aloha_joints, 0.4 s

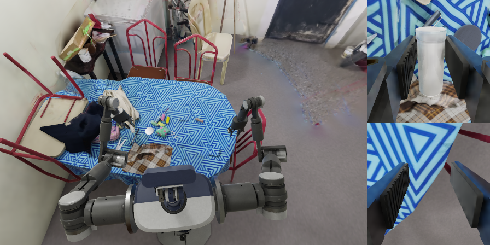R joints -58 64 88 -103 34 136 12, 443 -410 99, -6 2 -100, -1 -100 -2, 41. L joints -132 -96 105 -86 -19 122 -47, 572 289 123, 3 -21 -98, 36 -91 20, 26. Camera -100 -40 1322, 48 -3 -88, -9 -100 -2
[-2.304, -1.679, 1.824, -1.498, -0.331, 2.127, -0.821, 0.35, -1.017, 1.119, 1.542, -1.799, 0.589, 2.373, 0.205, 0.55]

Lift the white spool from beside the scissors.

[-2.321, -1.676, 1.813, -1.516, -0.381, 2.137, -0.827, 0.31, -1.017, 1.119, 1.542, -1.799, 0.589, 2.373, 0.205, 0.57]
